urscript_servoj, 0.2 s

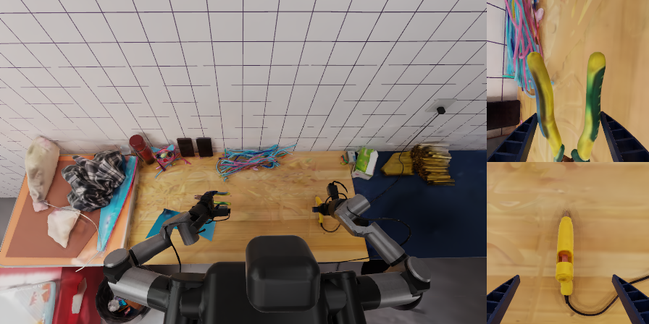R joints -10 -69 18 -115 125 -70 123, 350 -353 116, 31 1 -95, 3 -100 0, 102. L joints -23 67 -51 -118 16 34 106, 408 175 110, 61 -36 -70, -77 -9 -63, 67. Camera 47 58 1331, 42 -2 -91, -2 -100 1
servoj([-0.1810, -1.2071, 0.3136, -2.0100, 2.1872, -1.2265, 2.1402]) # right
rq_move(0) # right
servoj([-0.3989, 1.1724, -0.8951, -2.0528, 0.2874, 0.6004, 1.8496]) # left
rq_move(88) # left

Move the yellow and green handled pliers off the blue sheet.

servoj([-0.3093, 1.2476, -0.8513, -2.1074, 0.4523, 0.7580, 1.9853]) # left
rq_move(190) # left
